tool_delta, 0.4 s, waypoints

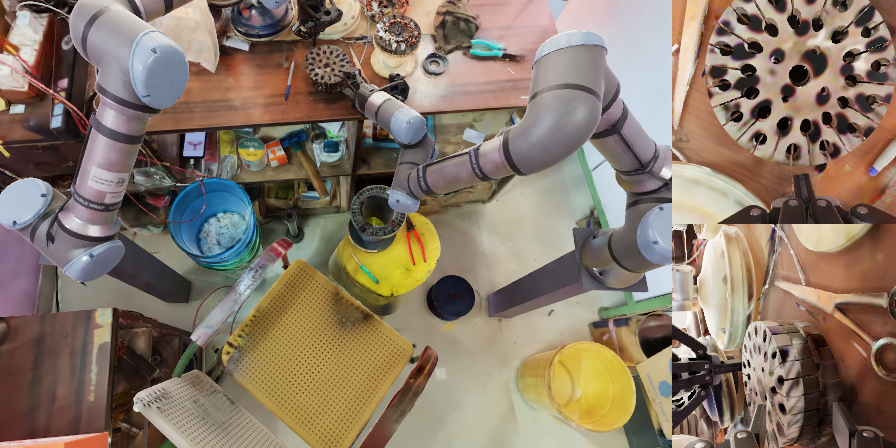R 37 1016 776, -48 46 75, 25 89 -39, 49. L -53 1010 914, 0 100 0, -84 -1 -54, 2. Camera 1063, 1 94 33, 100 -1 0

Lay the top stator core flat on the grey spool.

R501503505500500500499 L559500507500500500499
